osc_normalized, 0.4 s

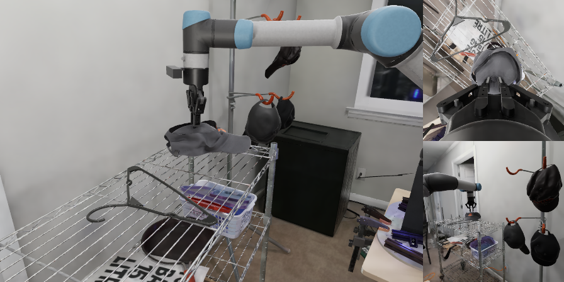R 623 583 170, 2 1 -100, 86 -51 1, 19. Camera 38 1210 406, 60 -72 -34, -77 -64 0

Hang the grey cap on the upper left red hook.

[0.194, -0.131, 0.061, 0.089, -0.206, -0.066, 0.99]
